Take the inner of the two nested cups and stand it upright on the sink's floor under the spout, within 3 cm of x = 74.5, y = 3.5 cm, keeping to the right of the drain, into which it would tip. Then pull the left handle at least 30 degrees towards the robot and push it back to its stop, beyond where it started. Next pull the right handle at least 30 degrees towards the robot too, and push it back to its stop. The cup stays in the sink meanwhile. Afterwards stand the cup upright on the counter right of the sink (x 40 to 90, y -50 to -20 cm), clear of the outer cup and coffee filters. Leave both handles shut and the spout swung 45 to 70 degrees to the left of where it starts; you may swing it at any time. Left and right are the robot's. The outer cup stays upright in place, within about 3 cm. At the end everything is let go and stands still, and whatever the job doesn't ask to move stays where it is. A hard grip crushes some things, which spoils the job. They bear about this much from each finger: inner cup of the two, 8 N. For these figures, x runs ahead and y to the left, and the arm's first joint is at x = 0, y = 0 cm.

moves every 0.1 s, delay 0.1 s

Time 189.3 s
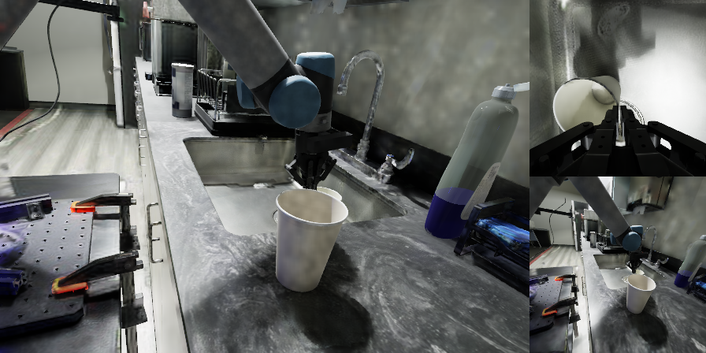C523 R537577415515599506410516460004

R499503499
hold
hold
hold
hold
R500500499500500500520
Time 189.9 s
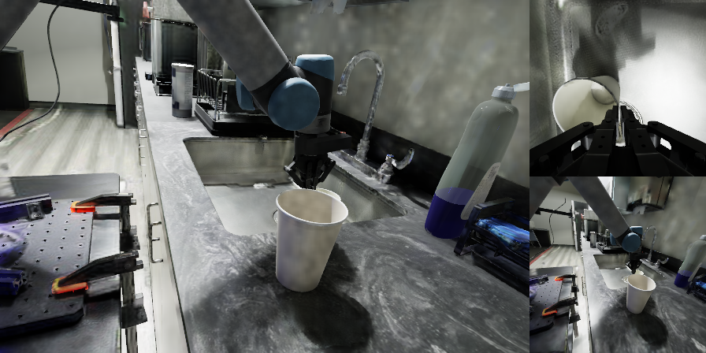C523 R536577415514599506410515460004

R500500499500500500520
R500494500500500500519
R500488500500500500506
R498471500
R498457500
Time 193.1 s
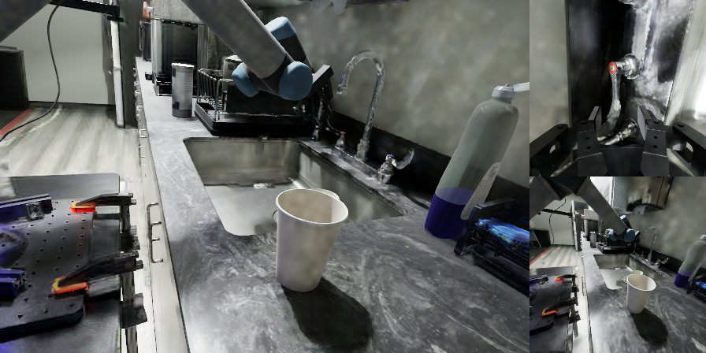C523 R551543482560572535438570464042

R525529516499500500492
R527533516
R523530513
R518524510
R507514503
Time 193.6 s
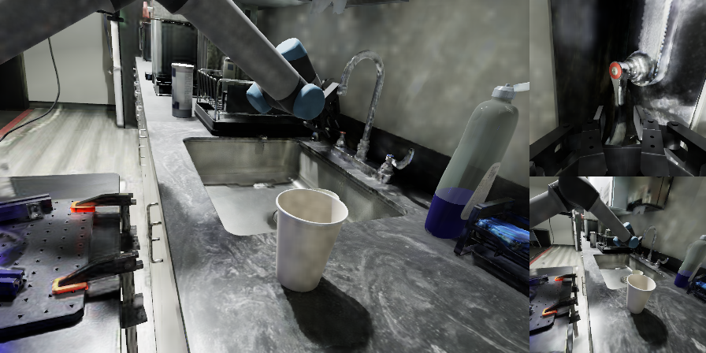C523 R561554489560572535438570463034

R500508499
R491503493500496501500
R487500491500493500500
R485497487500483500500
R486496485500476500500
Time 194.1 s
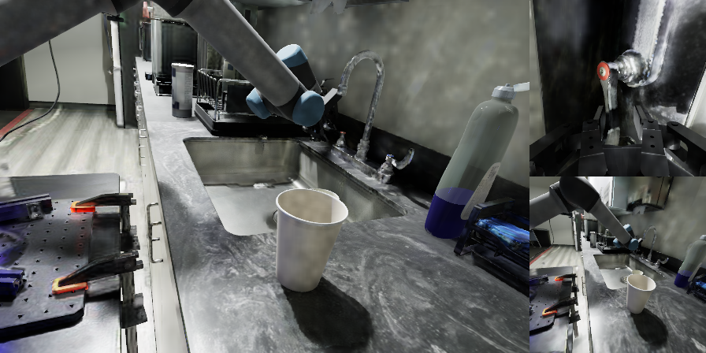C523 R558557487557572540441569458034

R487496482500470500500
R489495481500469500500
R492496483500478500500
R495497487500487500500
R498498493500496500500
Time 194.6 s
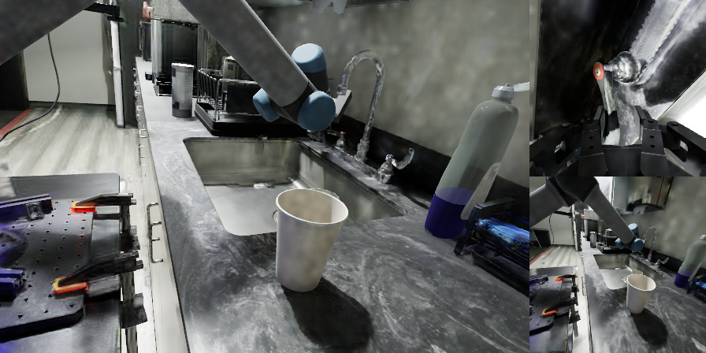C523 R553555481537572558461569439034

R499499496
R500499498
R500499498
R500498498
R500498498
R500499498
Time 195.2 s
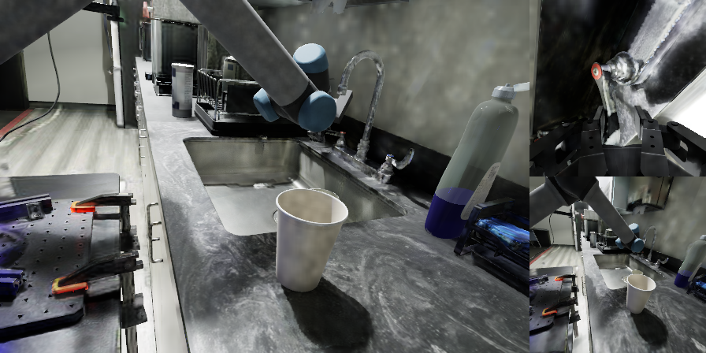C523 R553555480536572559462569439034

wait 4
R505493504
R511487508
R513489515500508500500
R509499519500515500500
R509505521500524500500
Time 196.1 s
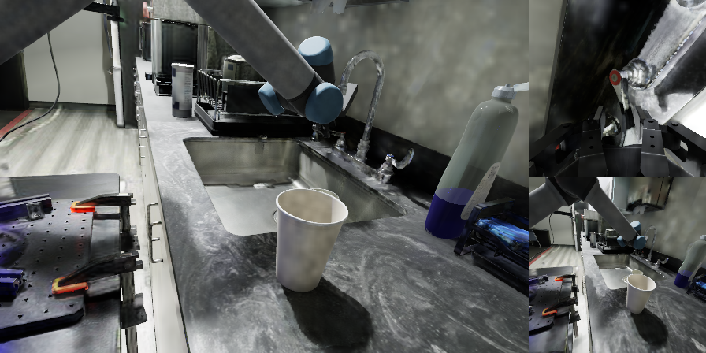C523 R557551483541572556457569442034

R511505521500527500500
R514504518500528500500
R514504515500526500500
R511504511500516500500
R507504508500508500500
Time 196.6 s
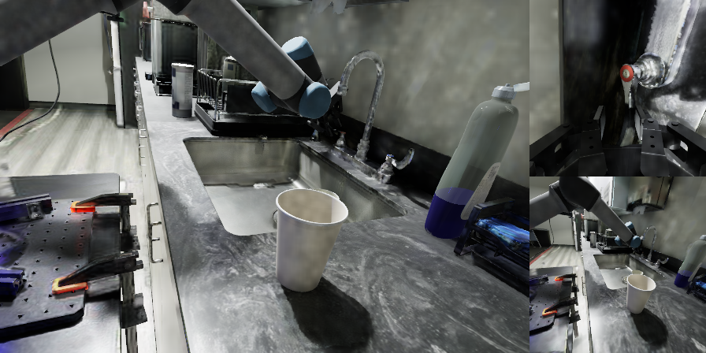C523 R563552490560572535438569463034

R504505507
R504505507
R504505506
R505505506
R505504506
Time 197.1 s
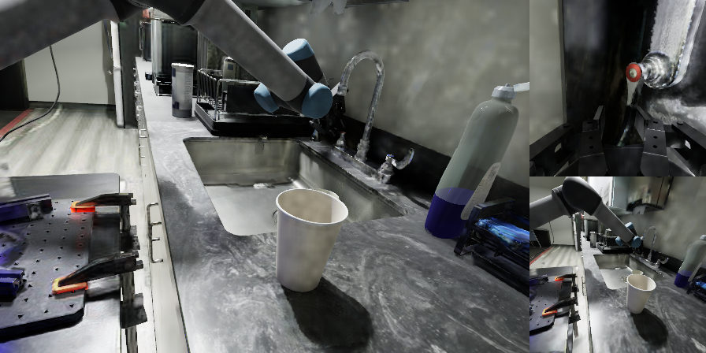C523 R565553491560572534438569463034

R506503506
R503502504
R502501503
R500500503
R500500503
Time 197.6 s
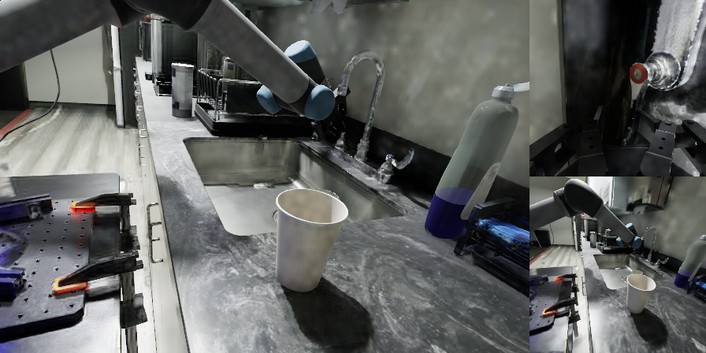C523 R567554492560572534438569463034

R500500503
R500500503
R500500503
R500500502
R500500502
R497500500501500500510
R493500498501500500510
R490498496501500500510
R489496494
R483486491
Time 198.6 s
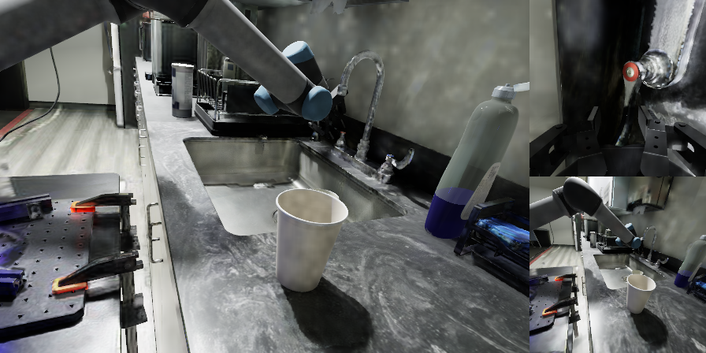C523 R564554491560572535438569464044

R478476488
R470468482
R466466477
R458471465501500498500
R454477456502500497500
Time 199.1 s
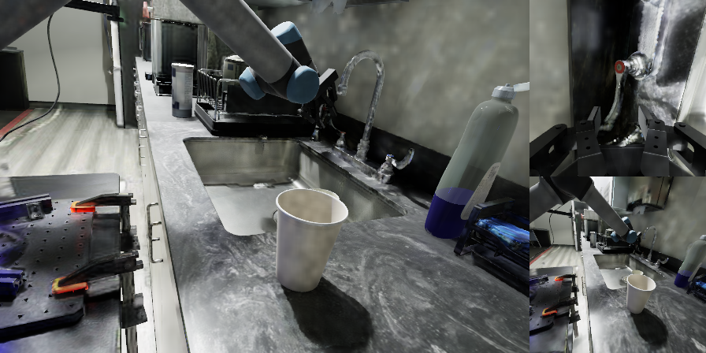C523 R551542482560572535438570464044

R456483443502500496500
R461484436502500497500
R478487428501500498468
R490488425501500499468
R503489422500501500469
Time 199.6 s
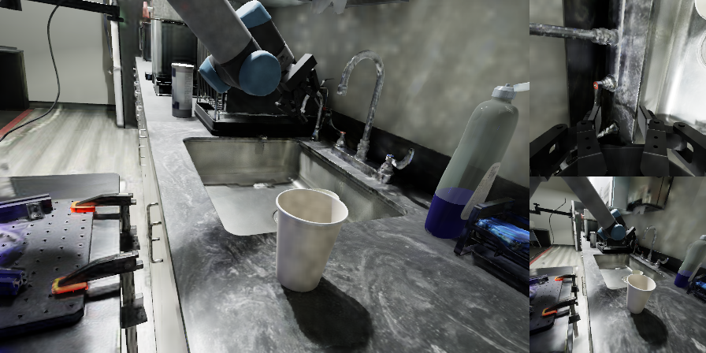C523 R537535454563568537441573466027

R505489422500501500485
R512485434
R518480445
R530469467501501499500
R538461479
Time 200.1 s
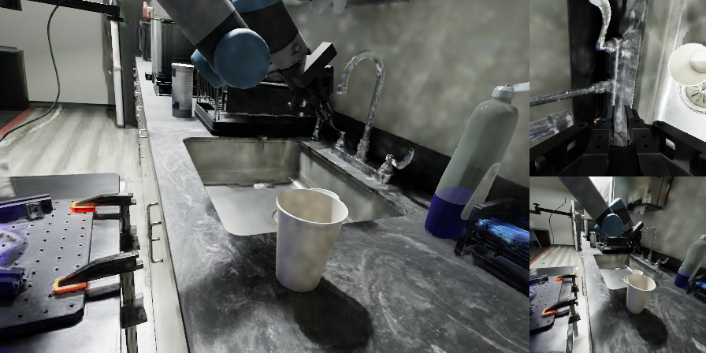C523 R543527426564568537441573467012

R538460494
R532466497500501499500
R514479506500503499500
R501489511500506500500
R487499518500509501500
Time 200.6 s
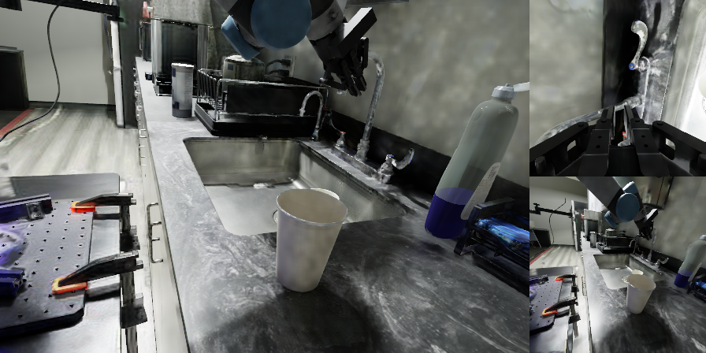C523 R554514427566566535441575469012

R483499521500511500500
R480500527500515500500
R480500531500518500500
R482500535500520500500
R485501536500520500500
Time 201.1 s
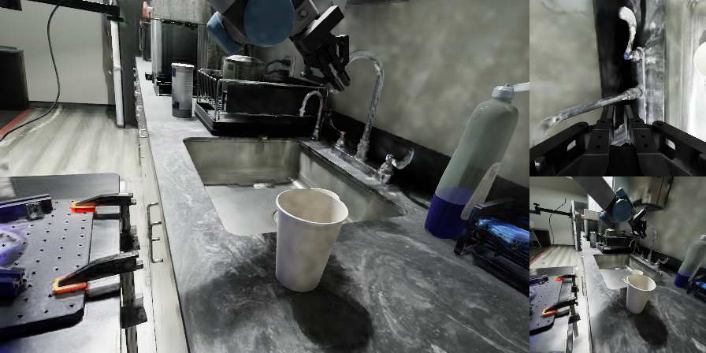C523 R546513439573566518436575484012

R490502539500520500500
R493503541500521501500
R497503540500519501500
R500503539500518501500
R502503529500512500500
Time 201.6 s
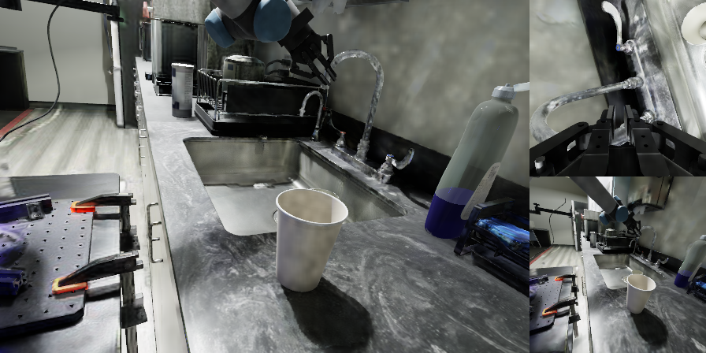C523 R544513456575567496434575505012

R502503521500509500500
R500504509500503500500
R500504505
R499504501
R499503501
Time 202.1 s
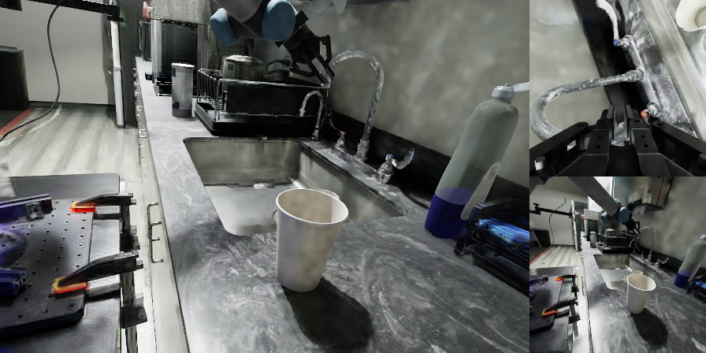C523 R544513461574566491435575510012

R499503500
R499503500
R500503500
R500502500
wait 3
R499501494499500500530
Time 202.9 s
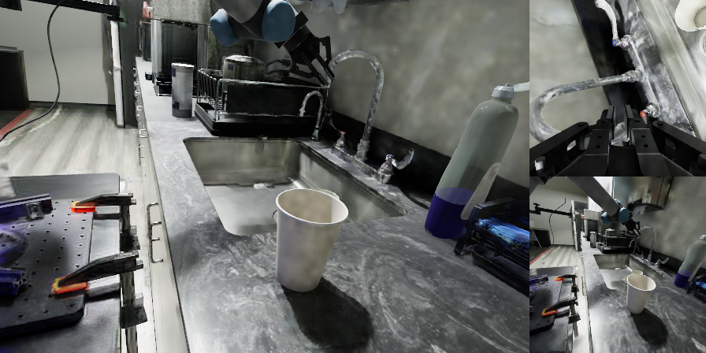C523 R544514461574566491434575510012

R498503489499500500530
R499506473500500500529
R501508461501501500516
R513515453501501501500
R524521455500502503500
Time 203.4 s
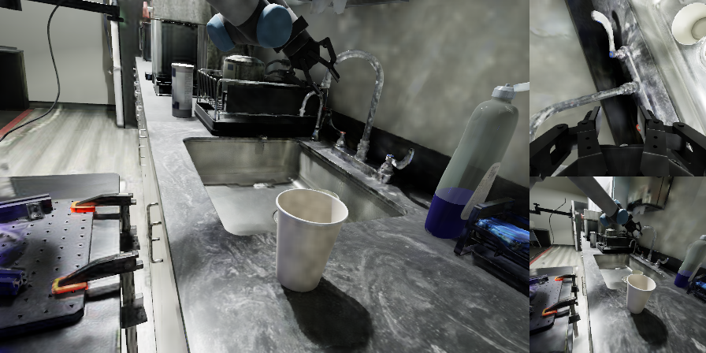C523 R544518451574567490434574510042

R539528455500502504500
R545534455500502504500
R549537455500502504500
R549537456500502504500
R543531462500503504500
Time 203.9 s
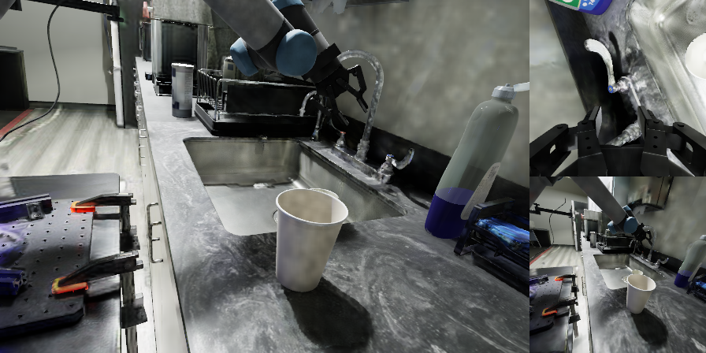C523 R563533430569572488429570512042

R538528467501502504500
R526518477501502503500
R518512483
R508504492
R505502495
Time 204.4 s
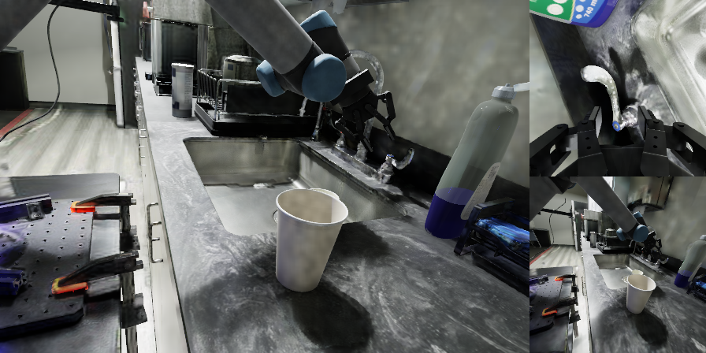C523 R574542420565575487427566514042

R503499498
R502499498
hold
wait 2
R511510499500500500492
R521520499500499499492
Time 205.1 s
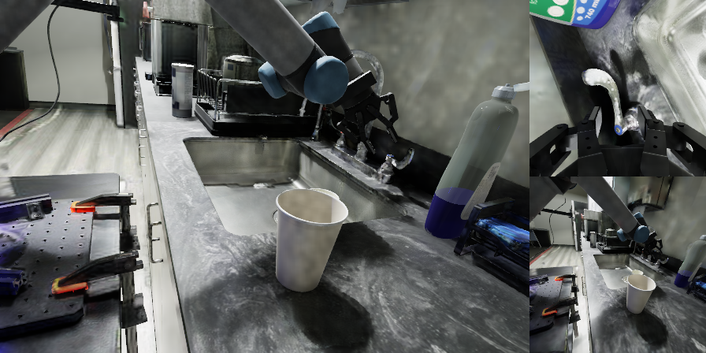C523 R575542420565575487427567514042

R530531497500499499492
R530534495
R526529495
R520523496
R508511499
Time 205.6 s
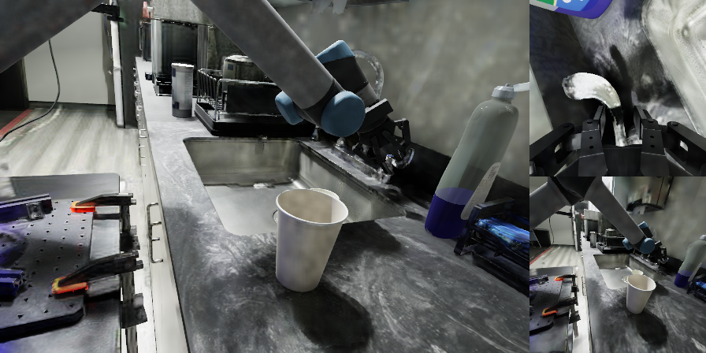C523 R587555418566574488427567513034

R500506500
R489500502500503500500
R484498503500506500500
R480495505500513500500
R479495506500517500500
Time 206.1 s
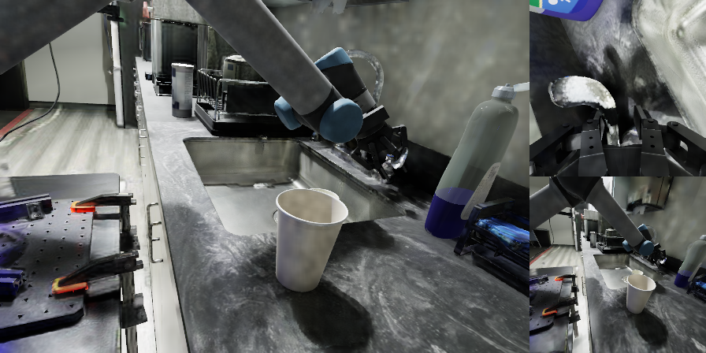C523 R583557418565574483428567518034

R479494508500521500500
R481493510500522500500
R486493510500518499500
R490495509500513499500
R494498506500506499500
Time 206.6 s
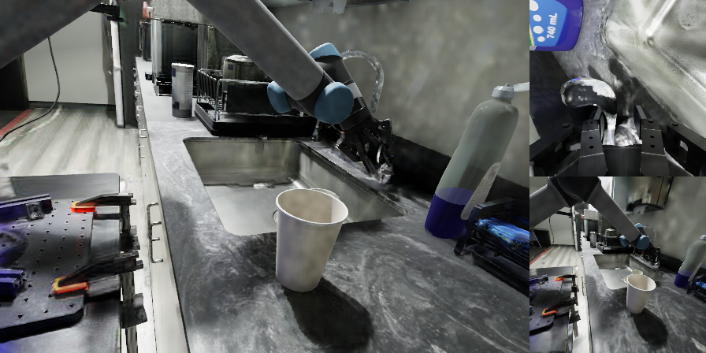C523 R576555421557574465437567538034

R497499504
R499500503
R499500503
R499500503
R499501502
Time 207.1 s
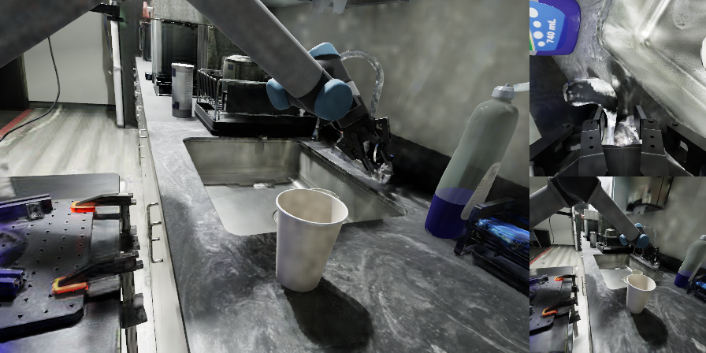C523 R576555422557574463438567540034

hold
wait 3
R505495499
R511489498501500501500
R514491493500496501500
R514497488500492501500
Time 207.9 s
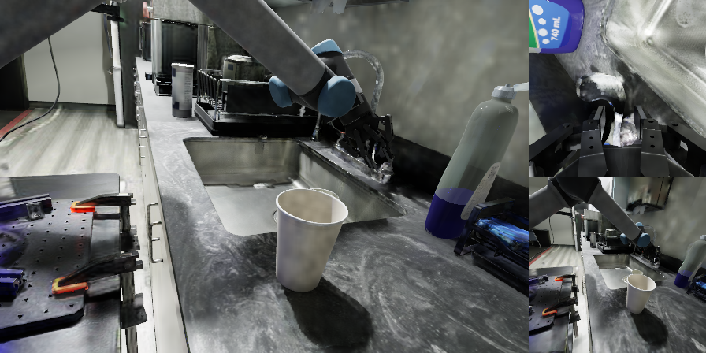C523 R578552422556575465437567540034

R515502486500487500500
R517500487500484500500
R517498489500482500500
R517497490500482500500
R514496493500487499500
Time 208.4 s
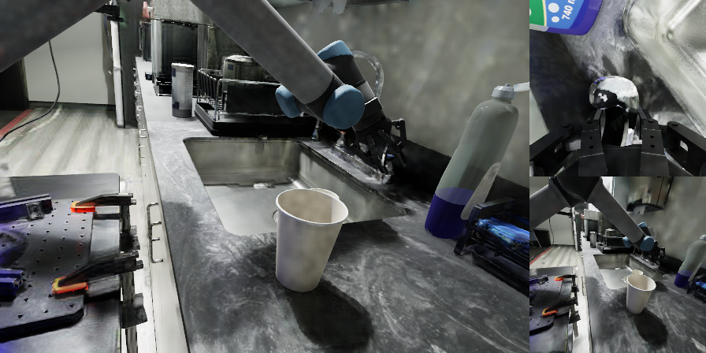C523 R585554418563575479428566523034

R511496495500491499500
R508497496500494499500
R508498496500493500500
R508498496500495499500
R508499496
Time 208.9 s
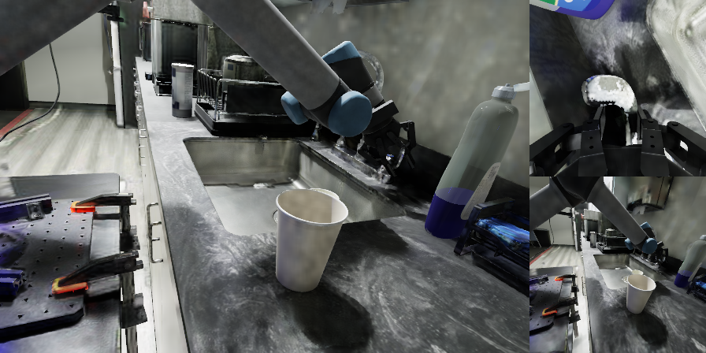C523 R589554417565575488426566513034

R508499496
R508499495
R506499496
R504499496
R503498496
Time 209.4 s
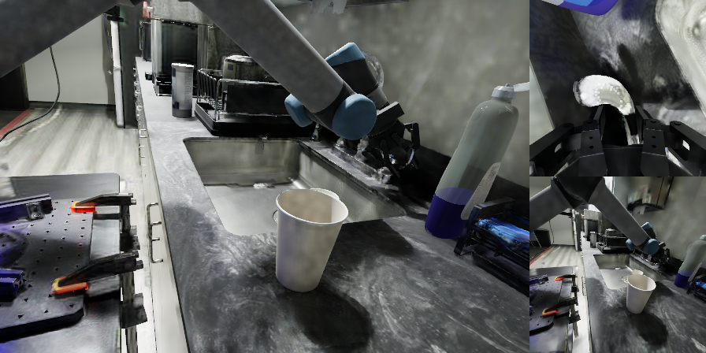C523 R591554417566574488427567513034

R502498496
R502498496
R502498497
R502498497
R502498497
R501498497
R501498498
R501498498
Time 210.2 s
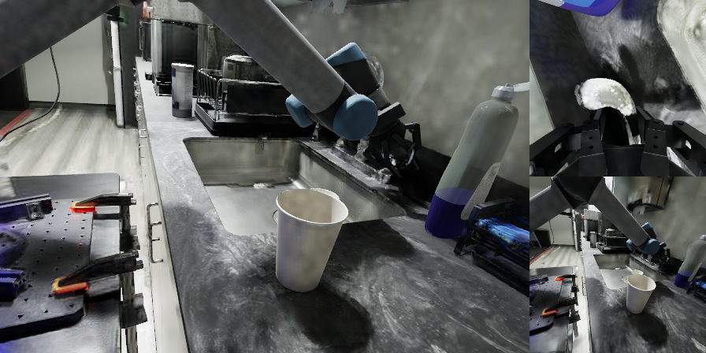C523 R591554417566575488427567513034

R501498499
R501498499
R497498500500500500510
R494498500500500500510
R490497501500500500510
R488496502
R482487505
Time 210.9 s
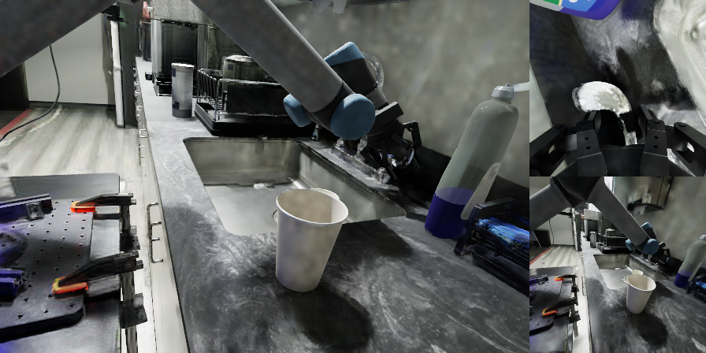C523 R589554416565575488427567513044

R478478507
R469469508
R463465508500498501500
R451467507501494505480
R445471506501489508480
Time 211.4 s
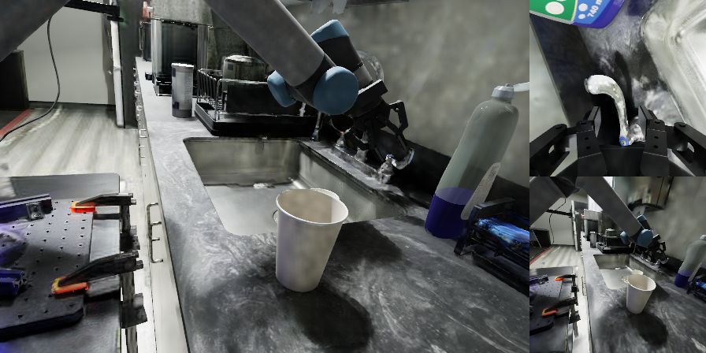C523 R576542418565575489426566512043

R439484504500484513481
R440493502499481515500
R444508500498479520500
R449518499497478522500
R454526498495478523500
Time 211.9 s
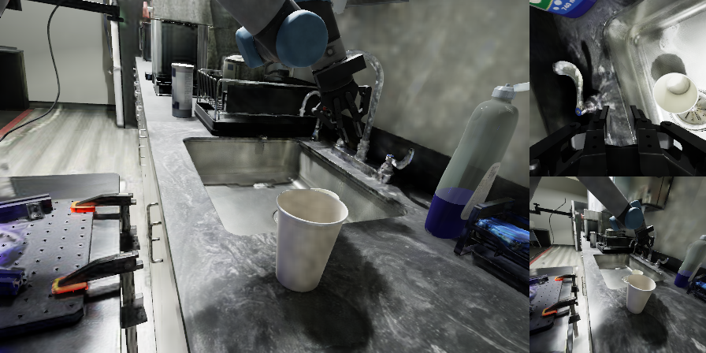C523 R551541418544590503411544488024

R455527498495478523500
R461529499496482519500
R466530501497485516500
R476537503498491509500
R481543505499494506500
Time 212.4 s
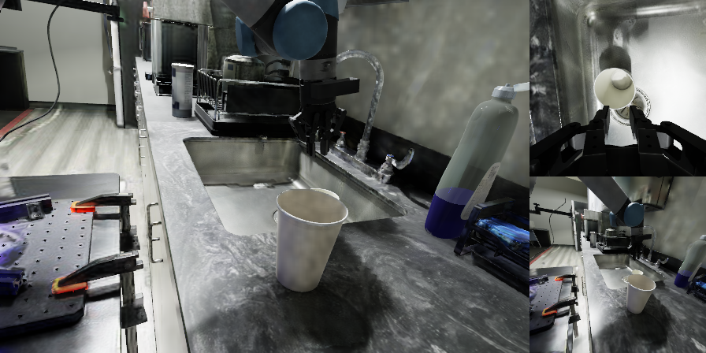C523 R535553418517598506409518461024

R488538506500498503500
R491527506
R494514504
R495509503
R496504503
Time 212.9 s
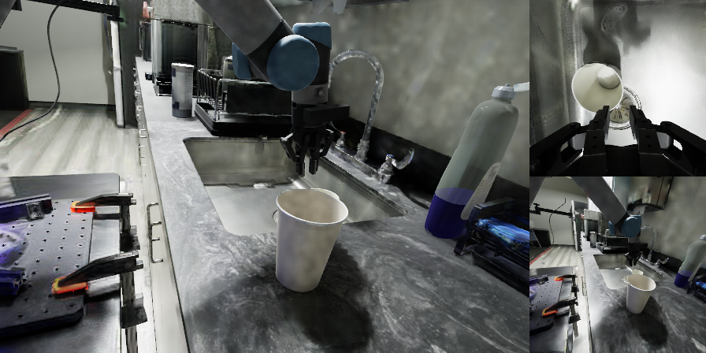C523 R533563419515599506410516460024

R496504503
R496503503
R496503503
R497503502
R498502501
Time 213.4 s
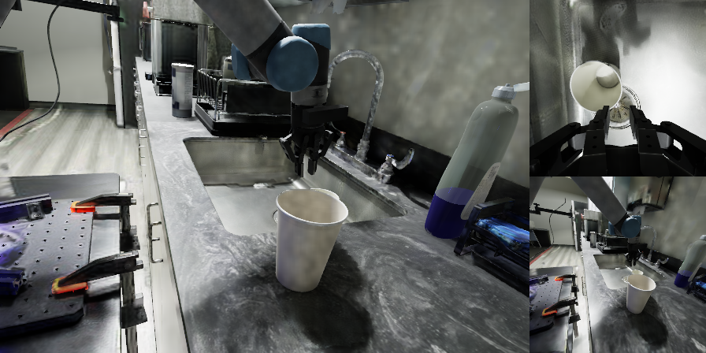C523 R532564419514599506410516460024

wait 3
R501504498
R503509496
R507519493
R511525490
R510527491
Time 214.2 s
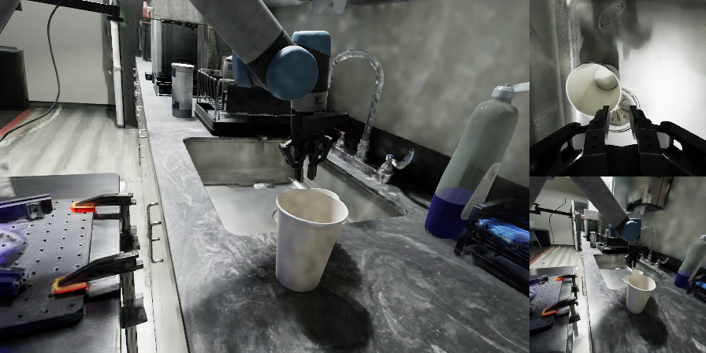C523 R534570418514599506410515460024

R507524493
R504518496
R502515497
R502508498
R501504498
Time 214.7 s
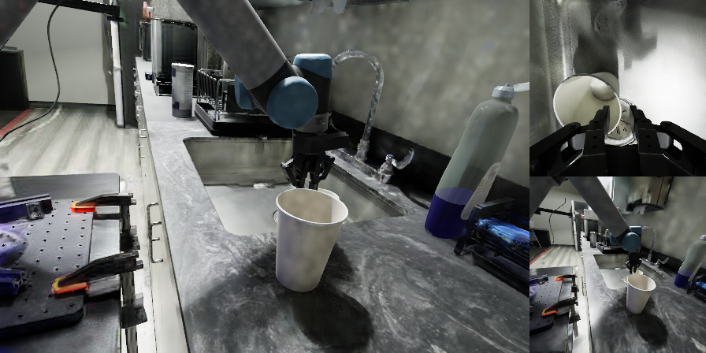C523 R535578416514599506410515460024

R502500498
R502499498
R502499498
R502499498
R502499499
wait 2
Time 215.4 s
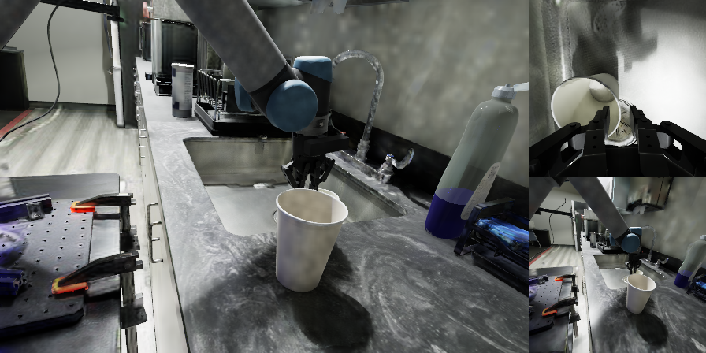C523 R536578416514599506410515460024

hold
hold
R500500500500499500480
R500500500500499500480
R500500500500499500481
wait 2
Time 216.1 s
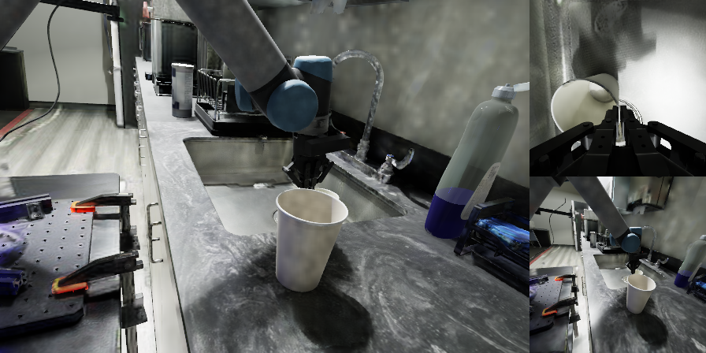C523 R536578416514599506410515459004

hold
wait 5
R500493500
R500487500
R500471500
R501459500
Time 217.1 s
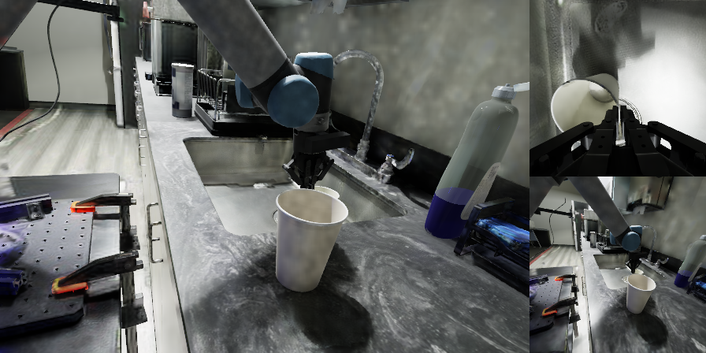C523 R535575416513599506410515459004

R501460500
R501470501
R501485501
R501491501
R501496501
